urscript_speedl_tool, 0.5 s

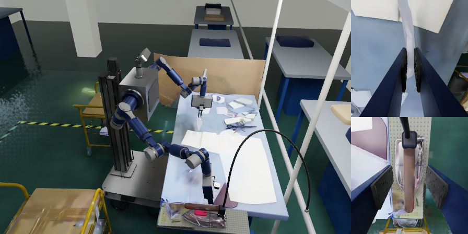R 180 1107 885, 18 98 -1, -10 0 -100, 47. L 190 1158 1715, -6 100 2, -100 -6 1, 8. Base. Head 6 52. Camera 1284, 0 56 83, 100 0 0

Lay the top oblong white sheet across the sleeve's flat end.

speedl(in_tool([0.000, 0.000, 0.000, 0.00, 0.00, 0.00]), a=5) # right
rq_move(117) # right
speedl(in_tool([0.236, 0.179, 0.019, 0.11, 0.03, 0.03]), a=5) # left
rq_move(255) # left
set_base([0.000, 0.000, 0.000])
set_head([0.00, 0.00])
